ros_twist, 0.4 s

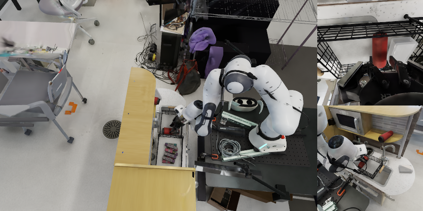R 561 -42 92, 42 11 -90, -2 99 11, 52. Camera 572 594 1469, 6 -51 -86, -99 -12 0

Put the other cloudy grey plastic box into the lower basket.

twist: {linear: {x: 0.078, y: -0.215, z: 0.102}, angular: {x: 0.16, y: 0.19, z: -0.69}}
gripper: {position: 0.052}
